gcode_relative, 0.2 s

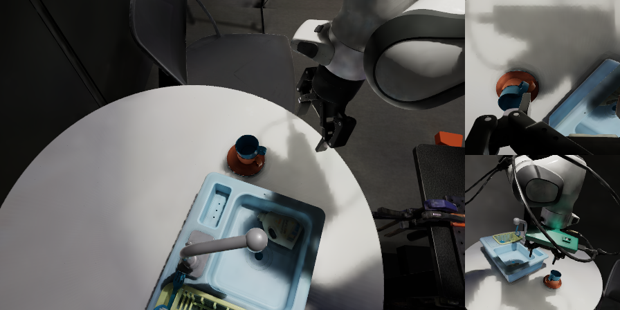R 528 -197 202, 11 17 -98, -38 92 11, 84. Camera 652 127 721, 4 -45 -89, -100 -10 0

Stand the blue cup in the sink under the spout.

G91 G1 X17.9 Y-9.4 Z-6.9 A0.7 B-1.5 C2.1 S84.2
